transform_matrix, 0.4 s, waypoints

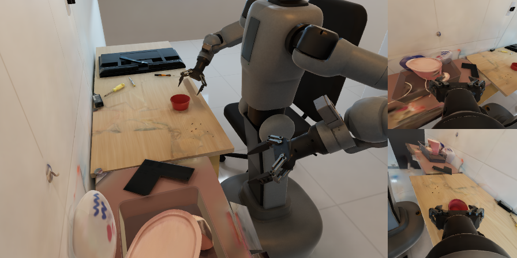R 262 -329 93, 59 51 -62, 78 -56 29, 103. L 296 439 266, 74 -33 -58, -40 -92 1, 103. Camera 562 909 754, -21 -79 -57, -97 26 0
right matrix: 0.200 0.779 0.595 0.262 0.654 -0.558 0.511 -0.329 0.729 0.287 -0.621 0.093; gripper: 0.103
left matrix: 0.537 -0.403 0.741 0.296 -0.230 -0.915 -0.331 0.439 0.812 0.008 -0.584 0.266; gripper: 0.103

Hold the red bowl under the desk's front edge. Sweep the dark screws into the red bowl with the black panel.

right matrix: 0.174 0.797 0.578 0.255 0.654 -0.532 0.538 -0.318 0.736 0.285 -0.614 0.087
left matrix: 0.454 -0.532 0.715 0.401 -0.341 -0.845 -0.412 0.363 0.823 -0.057 -0.565 0.235
